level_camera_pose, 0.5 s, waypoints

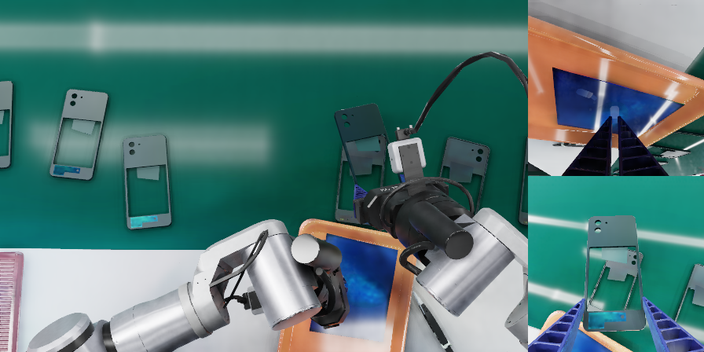R 180 1017 305, -24 75 62, 96 10 25, 73. L 122 1079 155, 34 94 7, -20 0 98, 9. Camera 1107, 0 95 30, 100 0 0
R545754326476575562596510525073 L530770289534594507480500598009

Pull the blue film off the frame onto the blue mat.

R545757327482577562597502525033 L530771289534594507480500598000
